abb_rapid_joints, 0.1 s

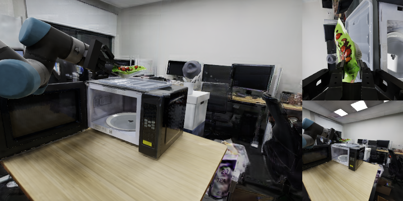R joints -210 -88 131 -201 -64 80, 592 -60 328, 94 -3 -34, -34 2 -94, 25. Camera 154 -580 375, 78 58 -24, 61 -79 6
MoveAbsJ [-210.0,-88.2,131.3,-200.8,-63.6,80.1], vmax, fine, tool0;
g_MoveTo 24.7;

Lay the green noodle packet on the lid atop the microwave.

MoveAbsJ [-210.0,-87.3,131.7,-202.4,-63.5,80.3], vmax, fine, tool0;
g_MoveTo 0.0;
